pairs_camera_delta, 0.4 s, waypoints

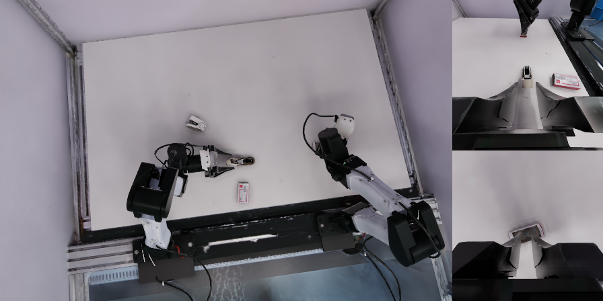R 346 -21 1161, 18 -47 86, 96 26 -7, 22. L 10 37 1132, 99 -12 13, 14 97 -22, 37. Camera 1163, 0 -20 -98

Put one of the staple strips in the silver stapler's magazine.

R: position x=-1 y=+2 z=+6 rotation rx=+0.0 ry=-0.3 rz=+0.0 grip=-1 | L: position x=+0 y=+1 z=-1 rotation rx=+0.2 ry=+0.2 rz=-0.2 grip=+1
